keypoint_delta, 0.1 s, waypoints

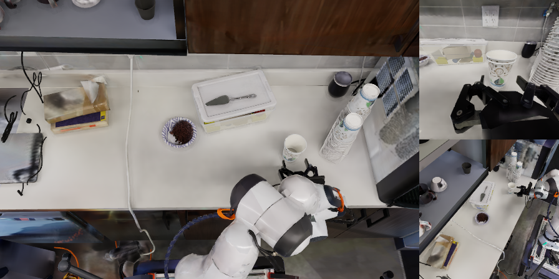R 344 1309 567, -9 22 97, 100 0 10, 88. Camera 1384, 0 89 45, 100 0 0

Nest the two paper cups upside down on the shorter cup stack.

R503518532495505498504505501
